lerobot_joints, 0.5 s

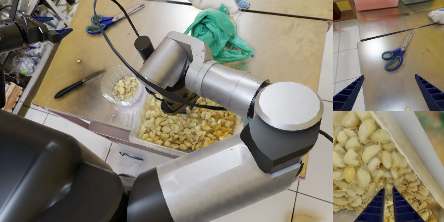R joints -73 -65 75 -121 -78 80 -70, 291 -198 32, 0 0 -100, 82 -58 0, 16. L joints -3 28 23 -126 48 73 101, 440 311 126, 79 -23 -57, -27 -96 3, 103. Camera 89 -343 743, 24 27 -93, 34 -92 -19
{"right_j1.pos": -73.4, "right_j2.pos": -65.5, "right_j3.pos": 75.1, "right_j4.pos": -120.9, "right_j5.pos": -77.6, "right_j6.pos": 79.5, "right_j7.pos": -70.4, "right_grip.pos": 16, "left_j1.pos": -2.9, "left_j2.pos": 28.2, "left_j3.pos": 23.2, "left_j4.pos": -126.4, "left_j5.pos": 47.8, "left_j6.pos": 73.1, "left_j7.pos": 100.8, "left_grip.pos": 100}

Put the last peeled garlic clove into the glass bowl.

{"right_j1.pos": -77.9, "right_j2.pos": -69.2, "right_j3.pos": 69.0, "right_j4.pos": -124.3, "right_j5.pos": -85.9, "right_j6.pos": 85.3, "right_j7.pos": -70.4, "right_grip.pos": 0, "left_j1.pos": -2.9, "left_j2.pos": 28.2, "left_j3.pos": 23.2, "left_j4.pos": -126.4, "left_j5.pos": 47.8, "left_j6.pos": 73.1, "left_j7.pos": 100.8, "left_grip.pos": 100}
